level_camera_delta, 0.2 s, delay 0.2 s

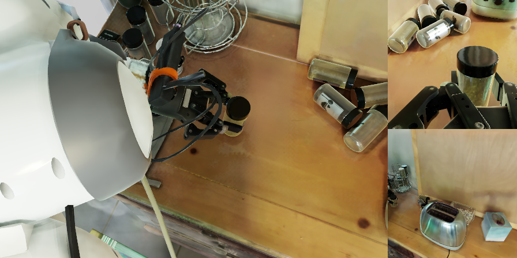R -35 738 373, 87 47 -16, -17 -1 -98, 43. Camera 810, -14 89 43, 99 16 0

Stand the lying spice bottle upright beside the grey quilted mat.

R498514504497501476460
